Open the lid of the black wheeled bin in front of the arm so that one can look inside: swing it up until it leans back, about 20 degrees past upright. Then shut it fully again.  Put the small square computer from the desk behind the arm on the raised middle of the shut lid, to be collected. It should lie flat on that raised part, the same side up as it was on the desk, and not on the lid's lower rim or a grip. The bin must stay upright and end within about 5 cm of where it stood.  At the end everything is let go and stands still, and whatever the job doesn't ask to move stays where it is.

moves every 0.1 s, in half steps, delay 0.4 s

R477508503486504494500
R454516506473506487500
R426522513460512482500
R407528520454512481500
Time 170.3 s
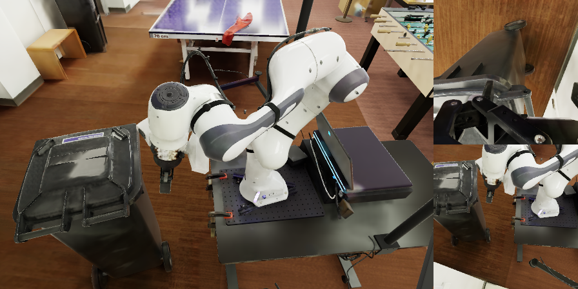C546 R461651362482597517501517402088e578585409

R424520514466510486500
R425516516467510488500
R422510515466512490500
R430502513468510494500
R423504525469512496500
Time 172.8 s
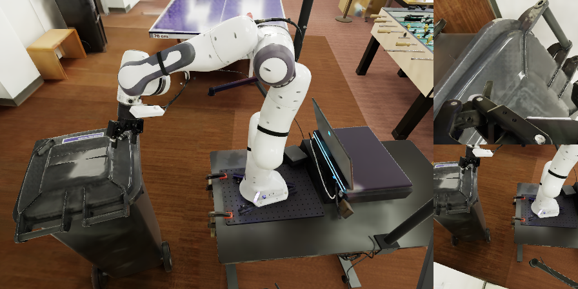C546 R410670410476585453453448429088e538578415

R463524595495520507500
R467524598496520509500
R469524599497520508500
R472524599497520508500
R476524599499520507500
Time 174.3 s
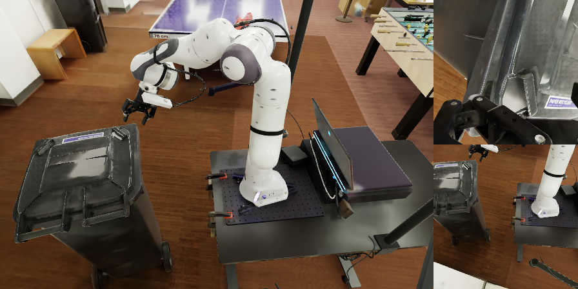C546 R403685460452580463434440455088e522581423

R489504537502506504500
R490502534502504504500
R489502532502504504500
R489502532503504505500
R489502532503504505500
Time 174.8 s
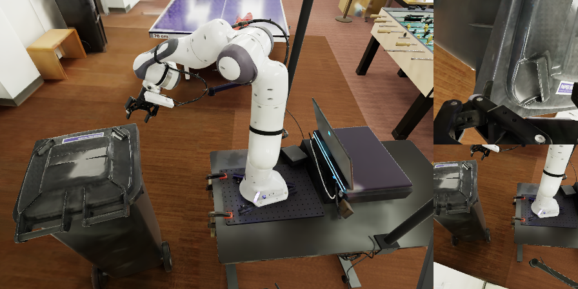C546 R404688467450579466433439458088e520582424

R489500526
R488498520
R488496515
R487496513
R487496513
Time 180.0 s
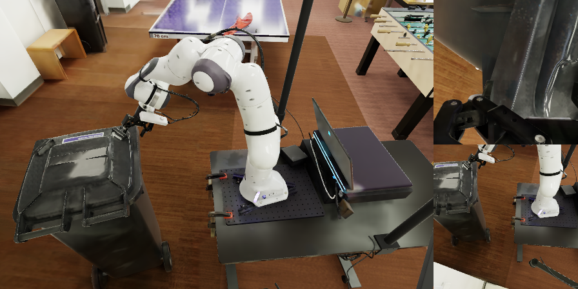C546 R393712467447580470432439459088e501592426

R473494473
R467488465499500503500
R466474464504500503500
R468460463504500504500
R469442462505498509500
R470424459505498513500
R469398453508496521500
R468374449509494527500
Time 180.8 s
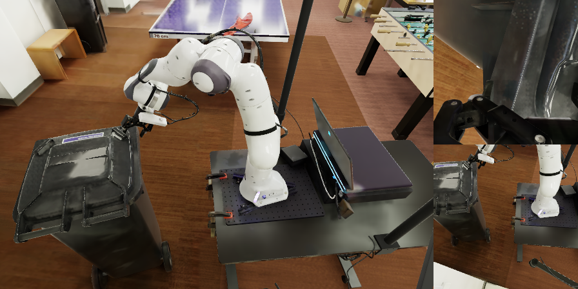C546 R392713467448580472431440459088e500592426

R469360444510492533500
R471352438509492536500
R474380439506492529500
R477410442501492520500
R479438446497492513500
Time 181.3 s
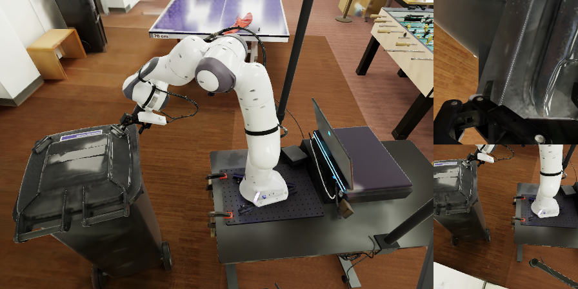C546 R391707468444580479434441454088e504589424

R480456447497492508500
R479464450497492508500
R479466450497492508500
R479466450497492508500
R479466450497492508500
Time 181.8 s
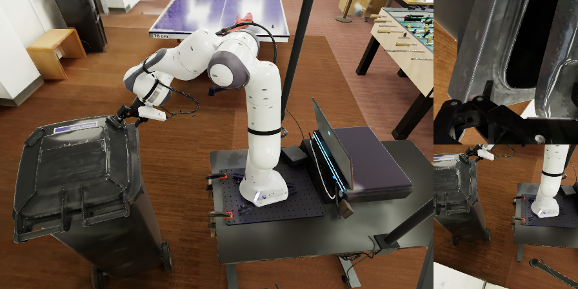C546 R390694467436575482440437451088e512585422

R479446446497490517500
R479426441498486528500
R478406435498484537500
R478392430497480542500
R480380425495476547492
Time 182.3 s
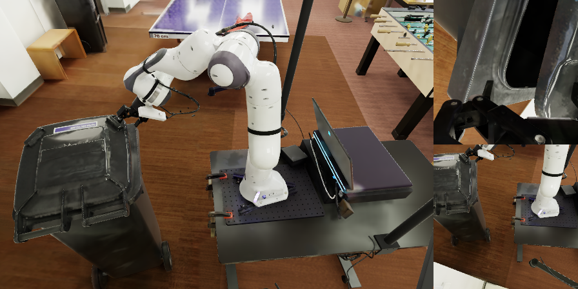C546 R390694467435574483440437451088e513585422

R483374421492474551492
R485372418493470553484
R491374417493470553491
R495376415493468553482
R499378413492468551490
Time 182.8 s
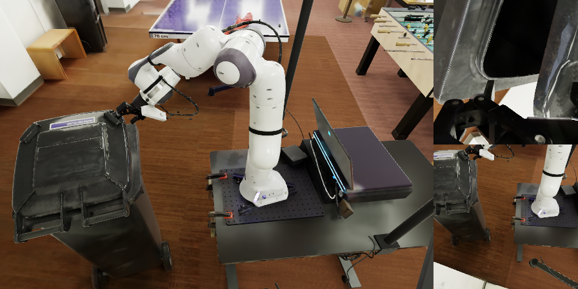C546 R389686465425564482452429448086e516583422

R505374408497468551478
R509372403499468550486
R516370400504468547476
R523370394507470544486
R537384409508472538488
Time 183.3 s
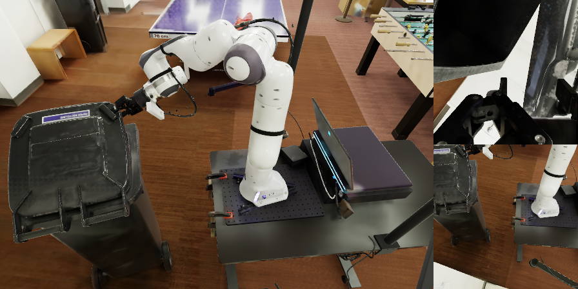C546 R387668457413538469483418446059e525581421

R550398425510476533500
R557406435512480528500
R563412443514482522500
R562414437516486519516
R560412429519488515516
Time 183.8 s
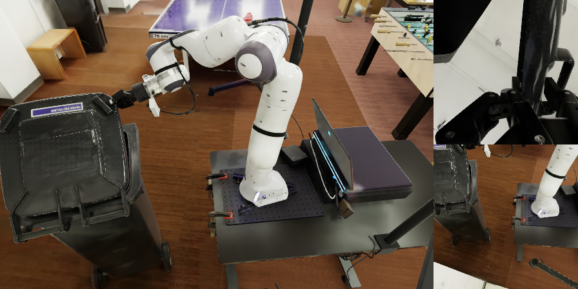C546 R388649446411519457510419443034e533579420

R555418414522492512526
R549430401524494508516
R545450390527494509512
R545472381527494509507
R541492396523494506500
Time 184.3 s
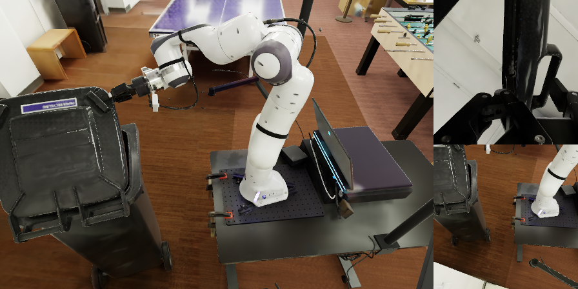C546 R392635438413512453523425439048e543578417

R544504397522496507500
R545510399523496506500
R547512398524496508500
R550516391525494510494
R552518391526490511494
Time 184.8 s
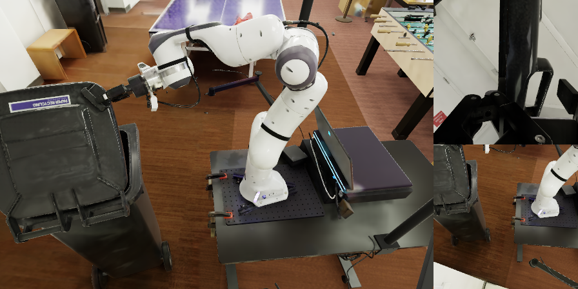C546 R395627422413515454526434429062e555579412

R551522402523490511495
R549520406526488511492
R547516407527486513492
R542514414525488514494
R542512409528486515500
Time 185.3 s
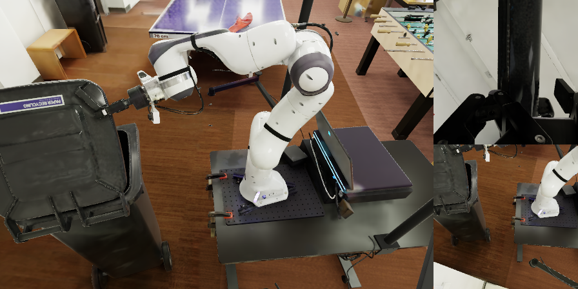C546 R399628407413516454530443423056e561580409

R541512408531484516500
R536510426527486513500
R537508423529486512494
R538508420531486513494
R534506434526488511495
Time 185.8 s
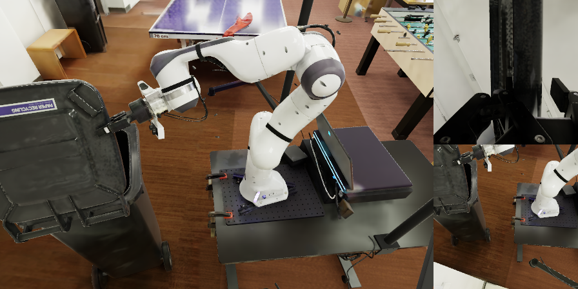C546 R405631389415517450539457419048e566581407

R534508426529488512500
R535508424531486513500
R531510433530488511500
R532508426533488512500
R529506425535488511500
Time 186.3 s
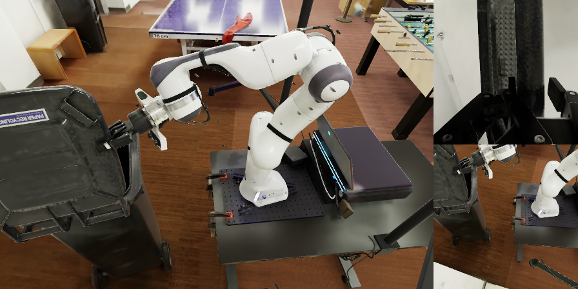C546 R409631374419519445549472418042e569582405

R523504435532490511500
R521504431535490511500
R518508435535490511500
R517510440535492511500
R511512452531494509500
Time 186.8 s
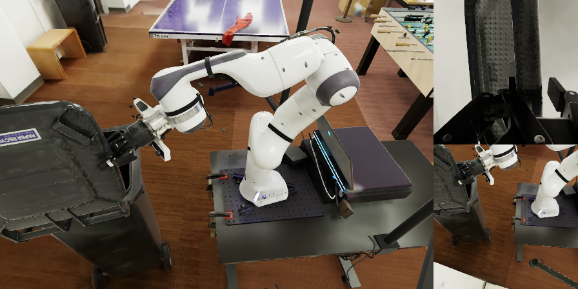C546 R414633359423524441558488419042e572583403

R504510464529496508500
R499510476526496507500
R494508483523496506500
R490506494519498506500
R488506499516500505500
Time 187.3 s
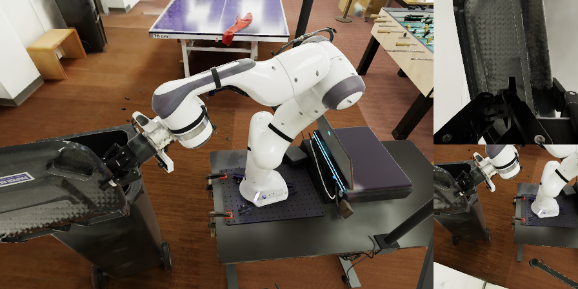C546 R420634344426530440563503423042e573584400

R487506502516500505500
R487506502516500505500
R488506499516500505500
R488506499516500505500
R487504505515502503500
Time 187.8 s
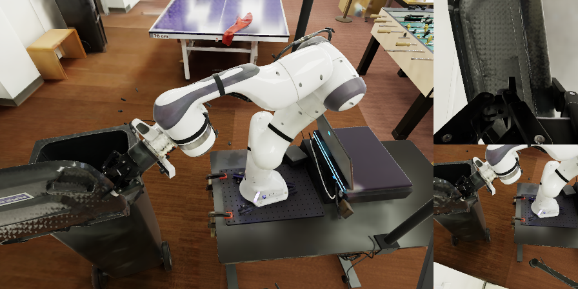C546 R422636338427533440566510425042e573584399

R483500511513502504500
R481498516511502504500
R481498521509502504500
R481498521509502504500
R481498521509502504500
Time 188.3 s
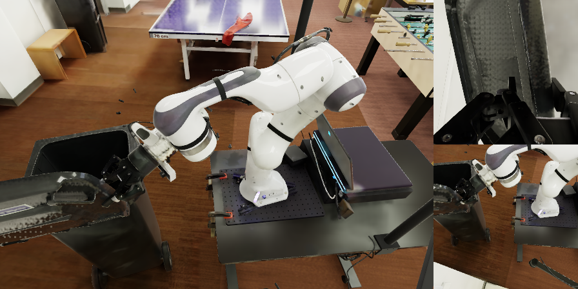C546 R423637335428535441567513427042e572584398

R481498521508504503500
R483498520505504502500
R482498518
R484500517
R483500515
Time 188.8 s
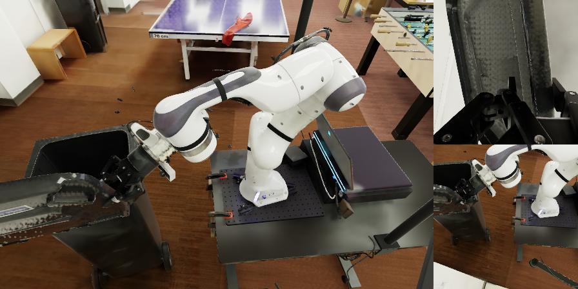C546 R423637334428536441567516428042e572584398

R477492539493508499500
R469484563486510498500
R463478591475514495500
R461476609465514493500
R470482600468512494500
R478488599465512493500
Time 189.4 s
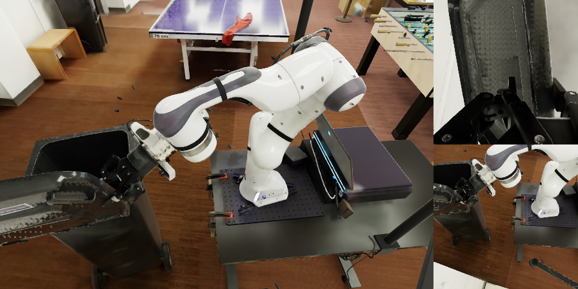C546 R422637336427536442566517427042e572584398

R488494591465512493500
R497498573468510494500
R500498574467510492500
R499498577466512490500
R503496568469510491500
